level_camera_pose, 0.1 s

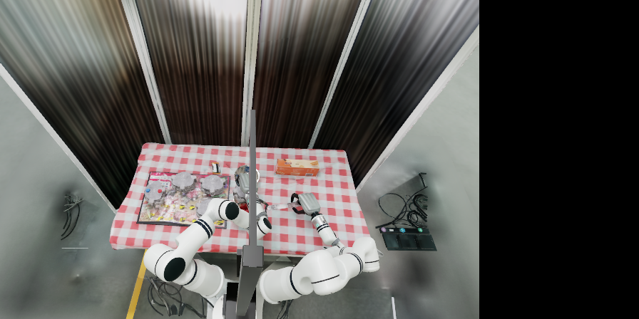R 289 1278 591, -74 67 12, -19 -38 91, 24, tips -22 100 109, -39 121 136, -35 88 77, -47 85 61, -66 89 51. L 61 1226 653, 1 98 19, -1 -19 98, 97, tips 9 74 136, 22 157 141, 29 86 94, 42 85 73, 60 88 60. Camera 1352, 2 83 56, 100 -2 0
R572819398426567512481462591024t500500500i500500500m500500500r500500500l500500500 L515806413501598519499481598097t500500500i500500500m500500500r500500500l500500500

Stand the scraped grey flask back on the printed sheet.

R572819398427567512481462591000t500500501 L515810414500598518499482598103t500501500i500499500
